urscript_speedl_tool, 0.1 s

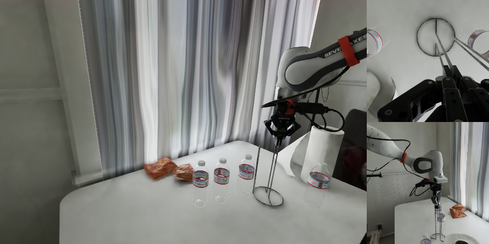R 384 281 653, 0 100 0, -98 0 19, 6. Camera 547, 1 30 95, 100 -2 0

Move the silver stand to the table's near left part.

speedl(in_tool([0.000, -0.002, -0.008, 0.00, 0.00, 0.00]), a=5)
rq_move(255)
